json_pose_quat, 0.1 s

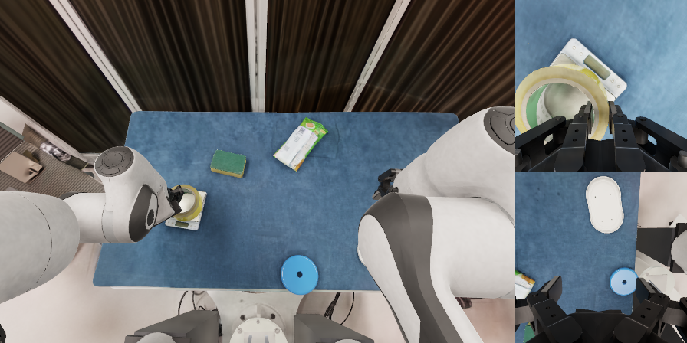R 322 -251 306, -2 -2 -100, -100 0 2, 85. L 396 257 62, 0 0 -100, -54 84 0, 17. Camera 194 -12 846, 38 2 -92, 3 -100 0
{"right": {"position": [0.322, -0.251, 0.306], "rotation": [0.011, 0.707, -0.707, 0.001], "gripper": 0.085}, "left": {"position": [0.396, 0.257, 0.062], "rotation": [0.002, 0.283, -0.959, 0.000], "gripper": 0.017}}

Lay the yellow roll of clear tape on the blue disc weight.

{"left": {"position": [0.393, 0.247, 0.094], "rotation": [0.000, 0.276, -0.961, 0.000], "gripper": 0.000}}
